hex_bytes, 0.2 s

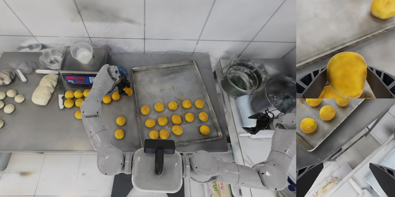R 671 980 263, -33 90 29, 65 0 76, 88. L -143 1085 547, 39 91 -11, -24 -1 -97, 67. Camera 1135, 1 91 41, 100 -1 0

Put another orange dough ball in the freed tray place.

8008008008008008000058617F973180080080049F
